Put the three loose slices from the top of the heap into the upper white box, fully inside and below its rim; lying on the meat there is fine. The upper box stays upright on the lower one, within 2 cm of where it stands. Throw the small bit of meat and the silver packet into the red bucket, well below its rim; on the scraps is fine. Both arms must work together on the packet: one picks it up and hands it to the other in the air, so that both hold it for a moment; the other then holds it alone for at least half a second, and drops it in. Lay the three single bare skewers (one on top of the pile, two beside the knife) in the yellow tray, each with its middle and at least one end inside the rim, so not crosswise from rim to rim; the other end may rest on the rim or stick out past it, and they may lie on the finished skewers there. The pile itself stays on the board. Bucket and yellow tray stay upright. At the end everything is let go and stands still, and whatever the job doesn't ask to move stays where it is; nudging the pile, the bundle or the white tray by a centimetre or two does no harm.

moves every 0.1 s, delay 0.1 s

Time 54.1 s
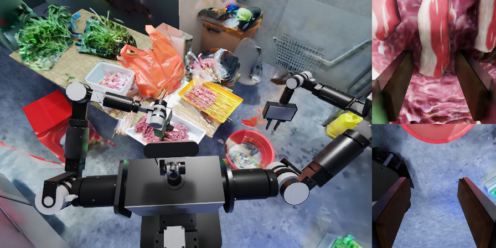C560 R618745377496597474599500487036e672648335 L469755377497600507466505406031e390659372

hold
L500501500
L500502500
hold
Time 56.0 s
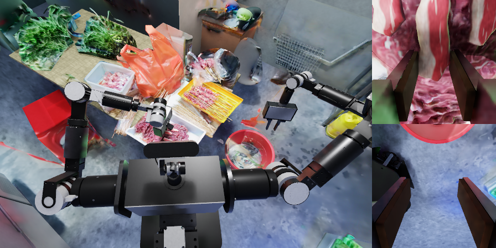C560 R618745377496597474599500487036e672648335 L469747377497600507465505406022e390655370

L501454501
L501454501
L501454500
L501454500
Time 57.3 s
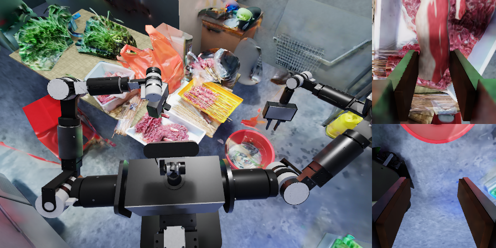C560 R618745377496597474599500487036e672648335 L465710386500600508480507402022e382641361

L435491611502448485500e442503503
L406495625503441483500e434507501
L381501620503440483500e432511498
L372506599502446486500e438513495
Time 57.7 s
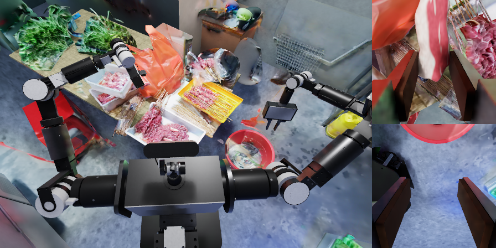C560 R618745377496597474599500487036e672648335 L425708435514597520563507423022e360643360

L385510571502457489500e452513494
L426508539501474493500e470508495
L473503511500491498500e490503499
L495501502
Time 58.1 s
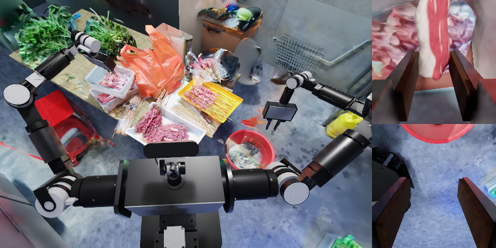C560 R618745377496597474599500487036e672648335 L392711453514595528590500455022e344647358

hold
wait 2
L501506500499500501500
L501512501498500501500
L500514502497500502500
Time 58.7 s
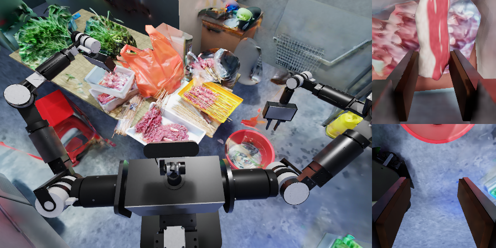C560 R618745377496597474599500487036e672648335 L392713454513596526590500456022e345648359

L500514501497500502500
L501513501497500501500
L501513502497500501500
L501514502498500502500
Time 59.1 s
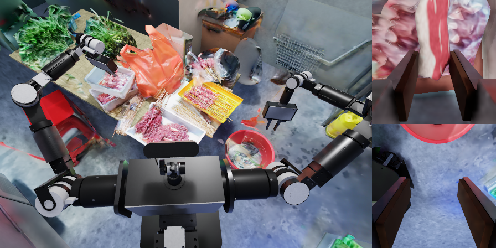C560 R618745377496597474599500487036e672648335 L392720454511597521590500456022e348651363

L501514501498500502500
L501514501497500501500
L501514502497500501500
L501514502497500502500
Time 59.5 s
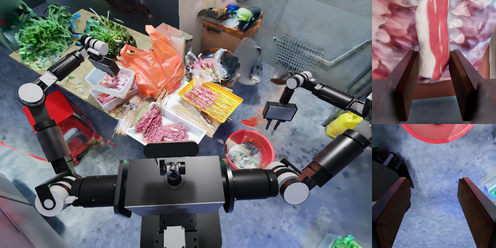C560 R618745377496597474599500487036e672648335 L393726455508598517590500456022e351653366

L501514501497500502500
L501510501
L501506501
L500503501500500500514
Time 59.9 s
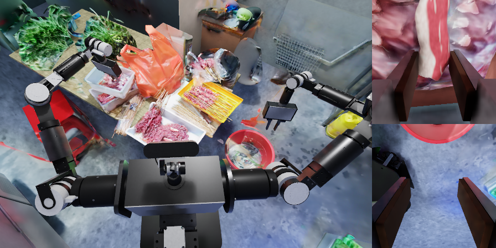C560 R618745377496597474599500487036e672648335 L393729455507599515590500456022e353655367

L500501500500500500514
L500500500500500500505
hold
hold
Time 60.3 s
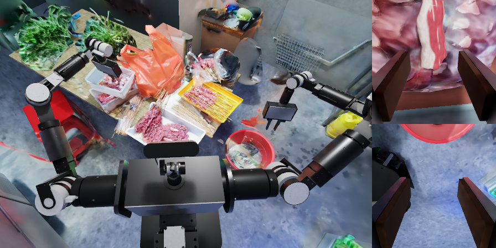C560 R618745377496597474599500487036e672648335 L393730455507599515590500456036e354655368

hold
L501490499500502500500
L501480499500503500500
L507467495500505501500
L512458491500507501500
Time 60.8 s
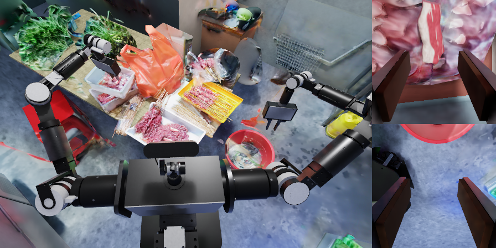C560 R618745377496597474599500487036e672648335 L394721454507599514587501451036e356653367

L516457487501508501500
L519459484501508501500
L521462482500507501500
L523463481500507502500
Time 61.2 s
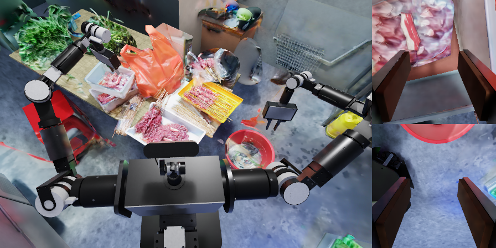C560 R618745377496597474599500487036e672648335 L402704448507599514581502442036e361646364

L513480490500504501500
L503496498
hold
hold
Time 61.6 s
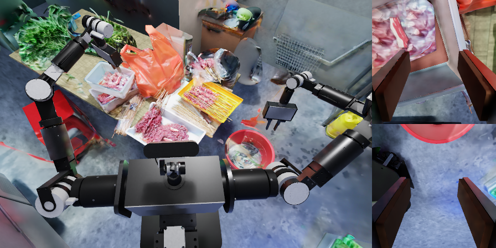C560 R618745377496597474599500487036e672648335 L405699445507599513579503439036e366644363

hold
L514506496500505501500e505501501
L548523482500517505500e519504505
L586546461499532510500e537509509
L611563435498544512500e551515511
L616570411498551511500e557519510
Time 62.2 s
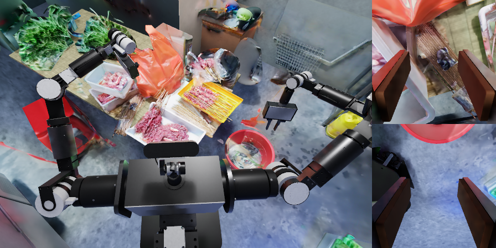C560 R618745377496597474599500487036e672648335 L440716430500599510544509410036e378647366

L605569395497553509500e557522507
L587562389497550507500e554522504
L558546405497539503500e541518501
L532527437498524501500e525512500
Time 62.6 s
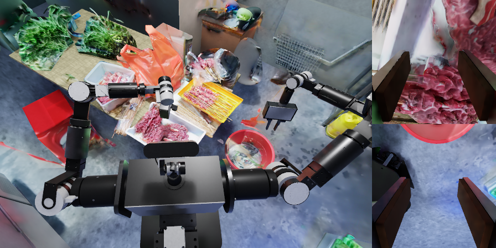C560 R618745377496597474599500487036e672648335 L479742387497600508472507404036e398654369

L510509478499508501500e510505500
L501502497
hold
hold
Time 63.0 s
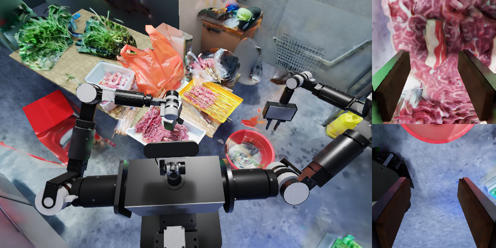C560 R618745377496597474599500487036e672648335 L482745381497600507465505406036e402658370

hold
L498509501500501500500e498504503
L493525504500502500500e494511507
L491527504e493512508
L495513501e496506504
L498502500
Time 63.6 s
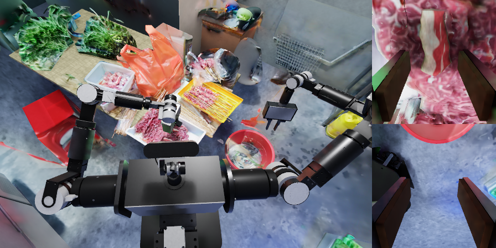C560 R618745377496597474599500487036e672648335 L480753382497600507463505407036e401660371

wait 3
L500501500
L500502500
hold
L500502500
L500503500
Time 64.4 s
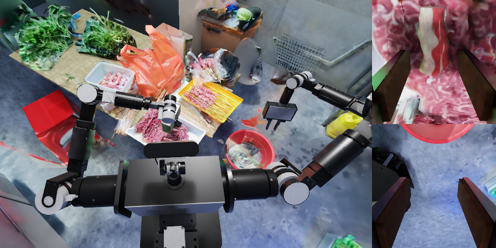C560 R618745377496597474599500487036e672648335 L480753382497600507463505407036e400661372

hold
L500501500
L500502500
hold
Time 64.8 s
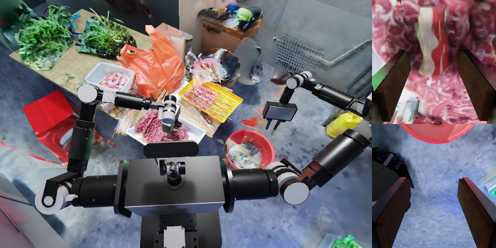C560 R618745377496597474599500487036e672648335 L480754382497600507463505407036e400661372

L500502500
L500503500e499507503
Le499507503
L501502499
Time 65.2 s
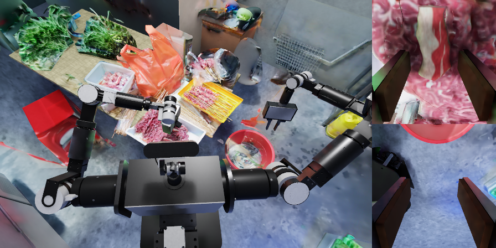C560 R618745377496597474599500487036e672648335 L480755382497600507463505407036e400663372

L500502500
hold
L500502500
L500503500
L500502500500501500500
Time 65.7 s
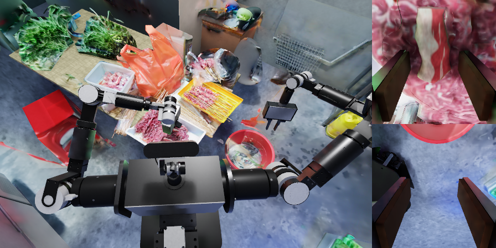C560 R618745377496597474599500487036e672648335 L480756382497600507463505407036e400663373

L500500500
hold
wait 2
L500500500500500500495
L500500500500500500495
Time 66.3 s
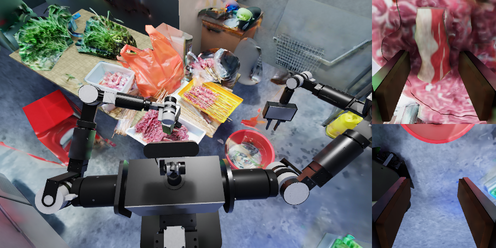C560 R618745377496597474599500487036e672648335 L480756382497600507463505407033e400663373

L500500500500500500492
L500500500500500500492
L500500500500500500492
L500500500500500500492
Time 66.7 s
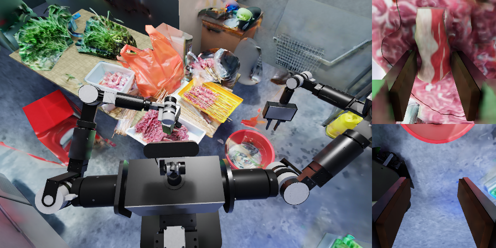C560 R618745377496597474599500487036e672648335 L480756382497600507463505407025e400663373

L500500500500500500492
L500500500500500500492
L500500500500500500506
hold
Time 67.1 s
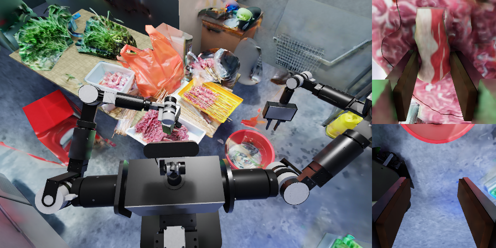C560 R618745377496597474599500487036e672648335 L480756382497600507463505407023e400663373

L499490500500498499500
L497481500500496499500
L490470502501494499500
L484460503501492498500
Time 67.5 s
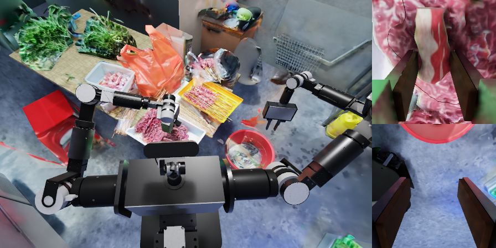C560 R618745377496597474599500487036e672648335 L476746383498600507470506405024e394658371

L479460504500491497500
L476462505500491497500
L475463505501492497500
L474463505501492497500
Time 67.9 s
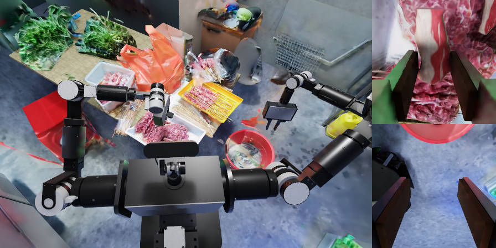C560 R618745377496597474599500487036e672648335 L466729384501600508482508402024e382649367

L472463505501491498500
L471465505501491498500
L471466505500492497500
L470466505500492497500
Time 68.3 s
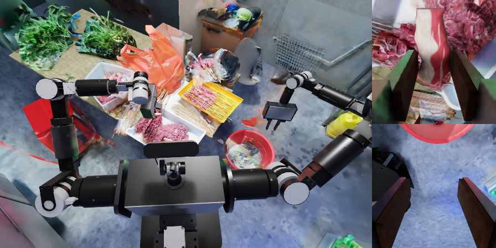C560 R618745377496597474599500487036e672648335 L454716385503600509494509401024e372644364

L484481503501495499500
L497495501
hold
hold
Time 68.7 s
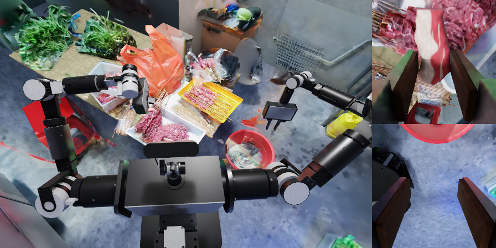C560 R618745377496597474599500487036e672648335 L450711387504599510500510400024e364642361

hold
L497498511500495498500e496502501
L489495541499484494500e486506502
L473492577499471490500e477511504
L449493604500461487500e468515505
L421497617501454486500e463519504
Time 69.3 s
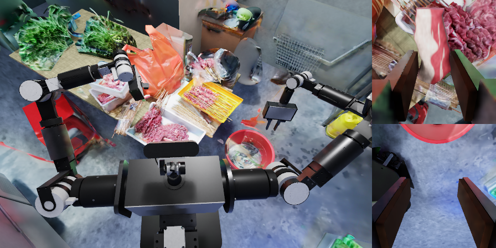C560 R618745377496597474599500487036e672648335 L437708416514598514540507409024e357646362

L398503611501454489500e463520503
L390508593502458491500e468519502
L402510566502466494500e474516500
L434507536501480497500e485510500
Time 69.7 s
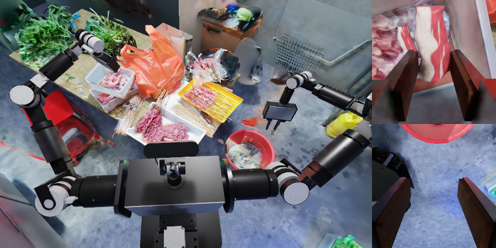C560 R618745377496597474599500487036e672648335 L391710455515595527587501450024e344653362

L475503512500493499500e494504500
L496501502
hold
hold
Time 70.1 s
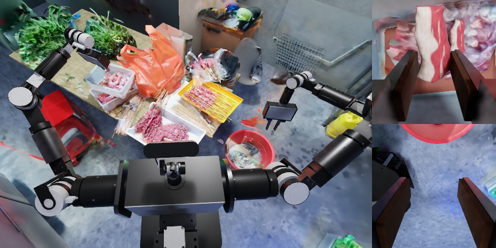C560 R618745377496597474599500487036e672648335 L384711458514595528590500456024e341655362

hold
L501506500499500501500
L501512501498500501500
L501514502498500501500
L501514501497500502500
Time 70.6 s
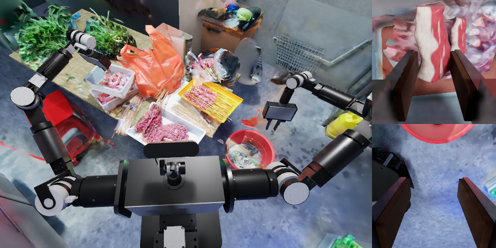C560 R618745377496597474599500487036e672648335 L385715459513596525590500456024e343656364

L501513501497500502500
L501513502498501501500
L501514502497501501500
L501514502497500502500
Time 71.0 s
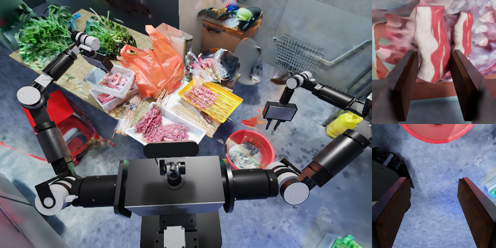C560 R618745377496597474599500487036e672648335 L385721459510597520589500455024e346659367

L501514502498500502500
L501514501498500502500
L501514501497500502500
L501513502497500501500
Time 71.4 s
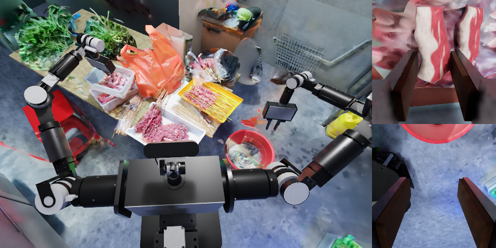C560 R618745377496597474599500487036e672648335 L385727460508598517589501455024e349662369

L501510502
L500507501
L500504500500500500514
L500501500500500500512
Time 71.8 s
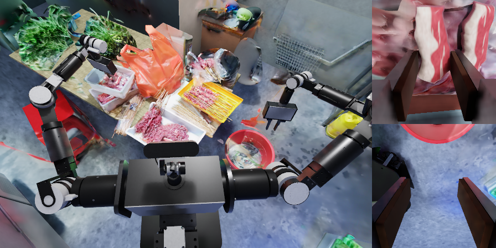C560 R618745377496597474599500487036e672648335 L386730460508598516589500455032e351663371

hold
hold
hold
hold
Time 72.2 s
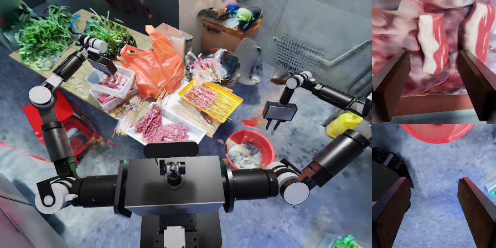C560 R618745377496597474599500487036e672648335 L385730460508598516589500455036e351663370

L500490499500501501500
L501480498500503501500
L507467494500505500500
L510457490500506501500
L514457486501507501500
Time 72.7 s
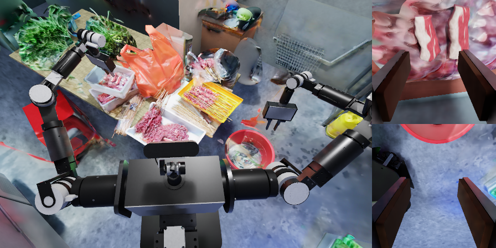C560 R618745377496597474599500487036e672648335 L388717458507599514586501449036e354658369

L517460483501507501500
L519461479500507501500
L520462478500507501500
L511479488500503501500
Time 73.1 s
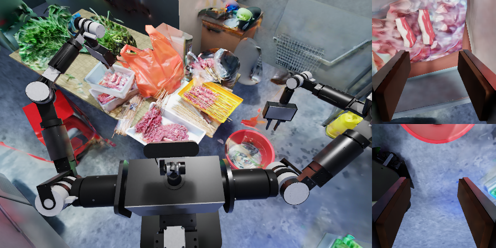C560 R618745377496597474599500487036e672648335 L396699449507599514580503440036e358650366

L503495498
hold
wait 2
L506502498500502500500e499500500
L523508492500507502500e505500501
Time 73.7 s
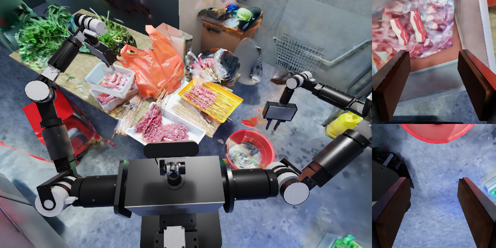C560 R618745377496597474599500487036e672648335 L399699448507599514578503438036e362649365

L544516484500513504500e513500502
L562524474500519505500e519500503
L574531462500524506500e524501504
L580537448500528507500e529502504
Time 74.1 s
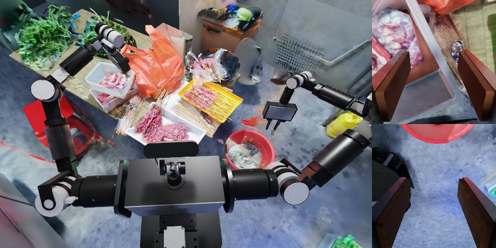C560 R618745377496597474599500487036e672648335 L424709438503599512559508420036e368649367

L581541435499531507500e532503503
L576543424499532507500e534504503
L567544416499533506500e534505502
L554543413498532505500e532505501
